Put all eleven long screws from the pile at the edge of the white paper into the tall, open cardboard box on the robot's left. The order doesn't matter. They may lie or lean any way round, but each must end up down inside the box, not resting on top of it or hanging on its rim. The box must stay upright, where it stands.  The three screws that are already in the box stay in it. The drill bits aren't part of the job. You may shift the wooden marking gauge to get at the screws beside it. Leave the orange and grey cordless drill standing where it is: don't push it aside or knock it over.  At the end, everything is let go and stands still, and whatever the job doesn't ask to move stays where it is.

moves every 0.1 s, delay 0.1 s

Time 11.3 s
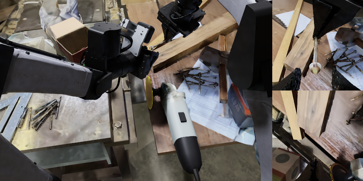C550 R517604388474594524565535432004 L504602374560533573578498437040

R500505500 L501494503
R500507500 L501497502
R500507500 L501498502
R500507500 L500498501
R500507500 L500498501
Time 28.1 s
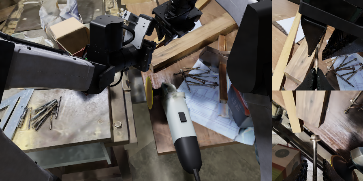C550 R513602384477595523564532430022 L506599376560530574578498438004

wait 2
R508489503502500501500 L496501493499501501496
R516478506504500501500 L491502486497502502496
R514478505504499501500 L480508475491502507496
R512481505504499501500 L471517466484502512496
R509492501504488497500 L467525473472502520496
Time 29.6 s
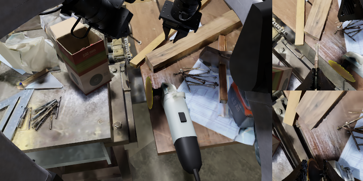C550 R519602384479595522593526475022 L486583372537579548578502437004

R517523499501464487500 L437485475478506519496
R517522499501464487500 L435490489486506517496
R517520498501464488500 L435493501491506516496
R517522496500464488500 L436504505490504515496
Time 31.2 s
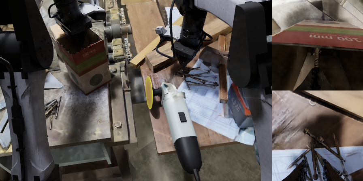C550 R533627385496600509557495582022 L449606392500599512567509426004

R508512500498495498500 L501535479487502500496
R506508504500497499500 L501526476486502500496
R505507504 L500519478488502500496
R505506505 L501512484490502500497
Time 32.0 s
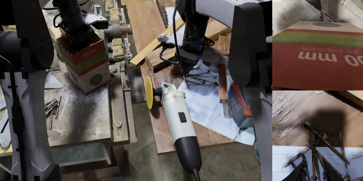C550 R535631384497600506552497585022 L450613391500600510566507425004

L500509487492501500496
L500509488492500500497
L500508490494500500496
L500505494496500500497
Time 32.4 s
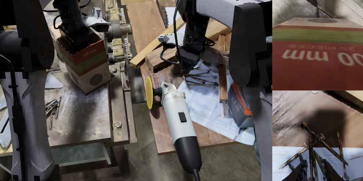C550 R536631385497600506552496585022 L450615389500600505565504424004

L500501497
hold
hold
hold
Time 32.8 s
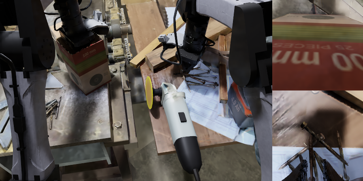C550 R536631385497600506552496585022 L450616387500600502565502424004

hold
R496506499499499500493 L501499501500500500519
R493511499498498500493 L501499501500500500519
R493516498496498499500 L501499501501500500514
R495519497496498499500 L500499502
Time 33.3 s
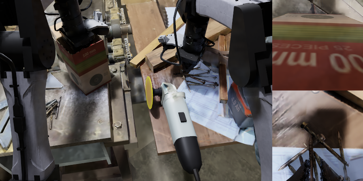C550 R536632385497600505552497585016 L450616387500600501565501424021

R495515499497499500500 L500498503
R495508501499499500500 L500498502
R495502502 L500498502
R495501502 L500498502
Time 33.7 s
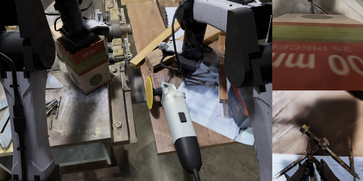C550 R536638384498600501552500585016 L450616387500600501565501424021

R494499502 L500498502
R494499502 L500498502
R495499502 L500499502
R494499502 L500499502
R495499502 L500499502
R495499502 L500498502
R496498502 L500498501
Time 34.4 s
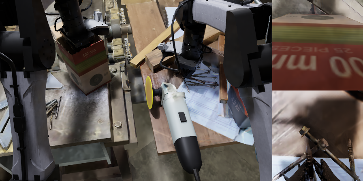C550 R536638384499600501552500586016 L450616387500600502565502424021

R498498501 L500498501
R499498501
hold
hold
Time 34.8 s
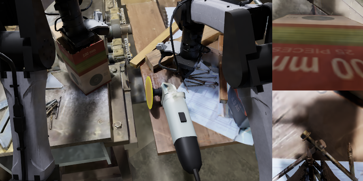C550 R535638384498600502551499586016 L450616387500600502565502424021

hold
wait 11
R501498498499500500495
R501497498500500500495
R501497499500500500494 L499493494497500500500
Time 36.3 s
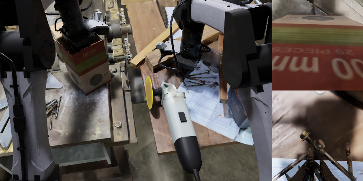C550 R535638385498600502551499586013 L450616387500600502565502424021

R501498499 L499486489495500500500
R501498499500500500492 L500473488495500499500
R501498499500500500495 L501464487496501497500
R502493500501500500500 L504457492503499493500
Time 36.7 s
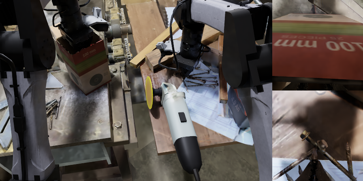C550 R535638385498600502551499586004 L450611387500600503565503424021

R504489501503501501500 L507455496508498489500
R503479502504501501500 L514453504516496485500
R503469503506501501498 L518450514523494482500
R499456496505506501498 L524458520526493480509
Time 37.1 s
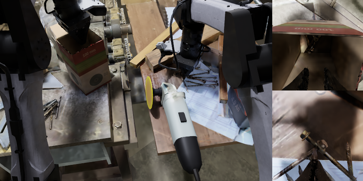C550 R535638385498600502551499586004 L452598387507599513566506425021

R498443489503511501498 L529471524526492479509
R491437489504520505498 L532482522523493478506
R483437493504528509498 L535484519521493478500
R478447499505534513498 L537481515521494477500
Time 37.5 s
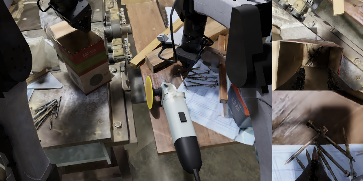C550 R535628383498600503560499580004 L458589387520592535572510432030

R475457505505538516498 L539476511522495476500
R476464505503541517498 L539475510524497476500
R477464506502542518497 L539474511525497476500
R477462505501543519498 L541476513527498477500
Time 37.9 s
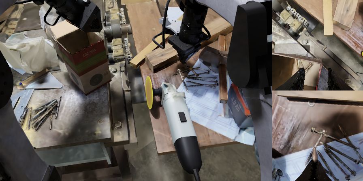C550 R530621383490599507583504555004 L467587385533580550578507437031

R477461504500543519497 L543477515528499478500
R478459504499543519497 L545478515530499479500
R478455506499542519497 L546476516532498479500
R478454505498542520497 L545476510532498478500
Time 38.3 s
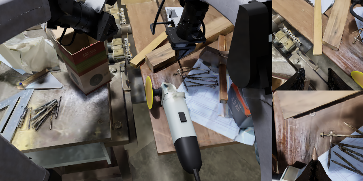C550 R525618384481598509597517517004 L479588382544563564579506439031

R478454504497542520497 L542474504531497478500
R480454503495542520497 L535471496530497477500
R480454504495541519497 L531467490529498476500
R479452502494538521497 L528473491524499478500
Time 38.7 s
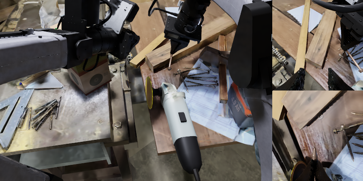C550 R521612384472595512593530477004 L493592376555542572579504438031

R477453499493535522497 L527479494520499481500
R483456501496528517497 L523490506512498488500
R490458504500522512497 L517503515505497493500
R493463504503514508497 L512515519498498498500
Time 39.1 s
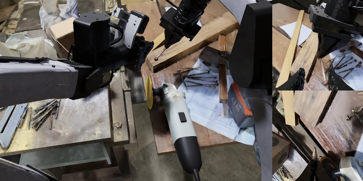C550 R516607385464592514576537447004 L502592371561527575577501436031

R495469501504509506497 L510522516494499500500
R495472500505505505498 L509508513
R495472500506503505497 L507499512
R495473500506502505498 L505495511
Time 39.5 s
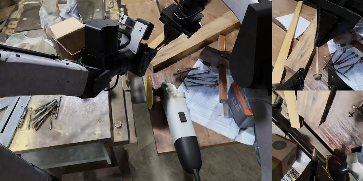C550 R516605385464592516570538439004 L504600372560532573577499437031

R495475500505501505498 L504496511
R495480500504500504498 L504496511
R496489500503500503498 L504496511
R498496501 L503496509
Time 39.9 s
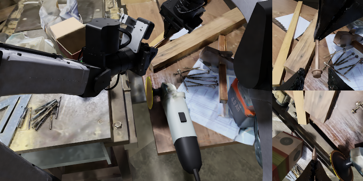C550 R516599385461590519568542440004 L504600373560532573577498437031

R498500502 L502495506
R498501504 L501493504503499499500
R499501504 L501493503503499499500
R499501503 L500494503
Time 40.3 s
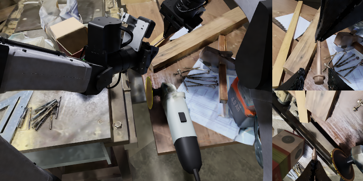C550 R515598384460590519567543440004 L505600375560532573578497437031

R500502502 L500497501
R500502501 L501498500
L500500500
hold
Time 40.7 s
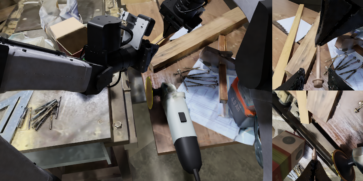C550 R515599385460590520567543440004 L505598375560530574578498438031

hold
hold
L500500500500500500469
L500500500500500500469
R500500500500500500520 L500500500500500500487
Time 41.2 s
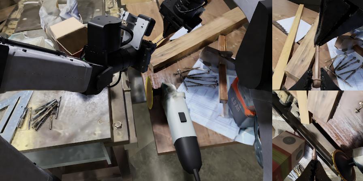C550 R515599385460589520567544440004 L505598375560530574578498437012

R501500499500499499520 L499500500500500500490
R501500499500499499515 L500500500500500500490
L499500500500500500490
hold
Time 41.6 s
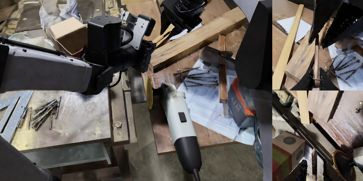C550 R515599385460589520567544440023 L505598375560530574578498437010

hold
R511488503503500501500 L495501493499501501490
R522475506507500502500 L491502486499502501490
R521476506507500502500 L480512474493503506490
R517477505506501502500 L469523463486502511490
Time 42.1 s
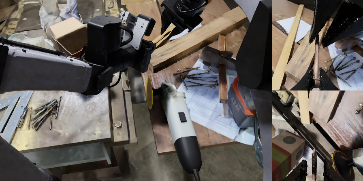C550 R516598386460589522568545442023 L505598375560530574578498438010

R513489502505495498500 L463531466472502521490
R509501499504489493500 L463539472460502528490
R510511498503486489500 L465526475457504530490
R512519497502484486500 L464512472458505529490
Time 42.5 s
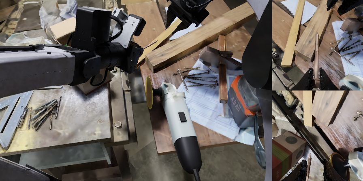C550 R519594386460588525572547449023 L495598372552551569580499440010

R513527496500483484500 L458506460459506528490
R512532495499482483500 L453501452459507527490
R509537494497481483500 L445493449462507526490
R509541494496481483500 L441485449465508524490
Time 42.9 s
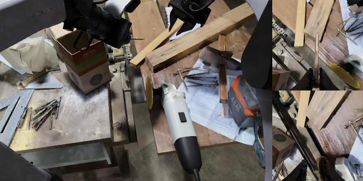C550 R521596386466591524584541464023 L486588372539576552579501439010

R510544493494481483500 L437484457471508521490
R511544493493481483500 L436484465477508519490
R511543491493481483500 L434490476482508517490
R511541491493480483500 L435493485487508515490
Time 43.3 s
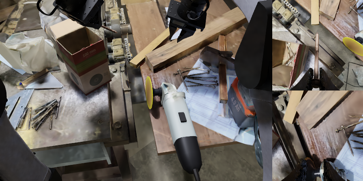C550 R522603385474595519594529481023 L468576371525588541578507437010

R511538492494480484500 L434501487486506513490
R512540492493480484500 L435508486483504512490
R514544495493481484500 L454531495479506512490
R515547497493483484500 L473551505476508512490
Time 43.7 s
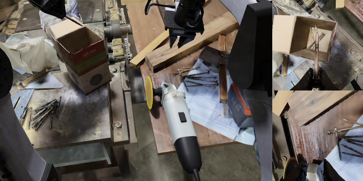C550 R523608384483597516598518500023 L446572376513591538577515438010

R515548500495486486500 L492566507474510510490
R515549503497488488500 L502569508474510509490
R514548504497491490500 L508560506479509508490
R512544508500493492500 L511551508484508508490
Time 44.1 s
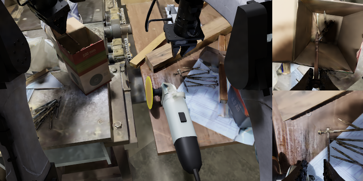C550 R526616383491599511599508514023 L442591385505598520572510431010

R513540514503495493500 L513546504487507507490
R514541517505496493500 L513544503489507506490
R515536506500497494500 L511540506494505503490
R516532494495499495500 L508538509498503501490
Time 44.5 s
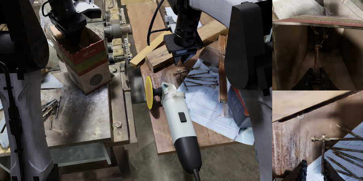C550 R528625384494599512598503521023 L447604390500599512567509426010

R514524492494500496500 L504536491492502500490
R512520494495501496500 L503535474486502500490
R511515498497501497500 L502527470484502500490
R511515499497502497500 L502520473486502500490
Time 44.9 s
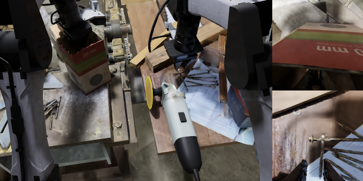C550 R528628383496599510597502523023 L448612392500599513566509425010

R511515499497502497500 L502512478489501500490
R511514499497502497500 L502512478489502500490
R510514499497502497500 L502512478489502500490
R509513499497502498500 L502512478489502500490
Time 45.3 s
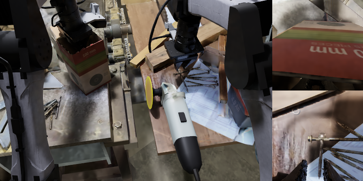C550 R529629383496599509597501523023 L448613392500599511566508425010

R506512499498501498500 L502511480490501500490
R502509498 L501509482491501500490
R500503500 L500506485493501500490
R498500501 L500504489495501500490
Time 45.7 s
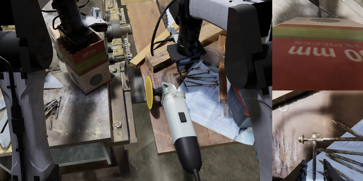C550 R531632382499600507598500522023 L449615389500600506565505425010

R498499501 L500501494497501500490
R498499501 L500500498
R498499500
R498499500
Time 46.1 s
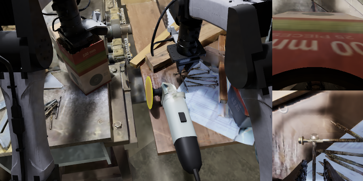C550 R531632382499600508598500522023 L449616386500600502565502424010

L500498502
L500498502
L500498502
L500498502
L500498502
L500498502
L500498502
L500498502
L500498502
L500498502
L500498502
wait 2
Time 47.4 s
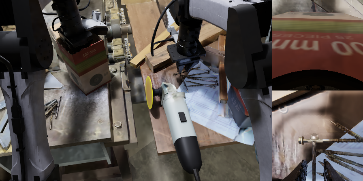C550 R531632382499600508598500522023 L449615387500600503565502424010

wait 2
R498505495498499500493 L500500500500500500514
R496512490496498499493 L500500500500500500513
R497517489495499498500 L500500500500500500510
R498523488493499498500
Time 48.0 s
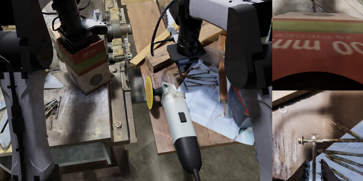C550 R531632382499600507598500522017 L449615387500600503565502424022

R498524488493499498500
R499521489494499498500
R498513492496499499500
R498508493
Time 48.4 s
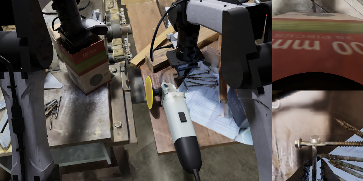C550 R531637381500600503598500522017 L449615387500600503565502424022

R497507494
R497507494
R497507494
R497507494
R498506495
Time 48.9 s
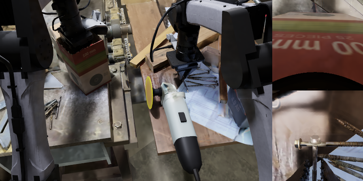C550 R531638380500600502597500522017 L449615387500600503565502424022

R498505496
R500502498
hold
hold
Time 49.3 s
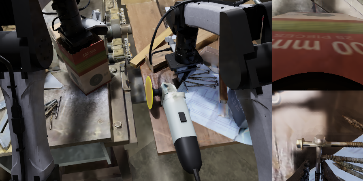C550 R531639379500600501597500523017 L449615387500600503565502424022

hold
R500499500500500500494
R500499500500500500494
R500498500500500500494 L500492492496500500500
L499483485493500500500
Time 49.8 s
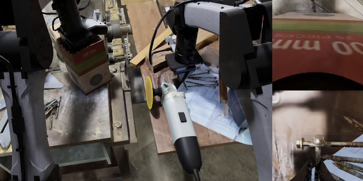C550 R531639379500600501597500523010 L449615387500600503565502424022

R500499500500500500492 L503466488497499496500
R500499500500500500495 L506454490502498493500
R504494498499500500500 L515446503514496487500
R508490495497500499500 L522440513524493482500
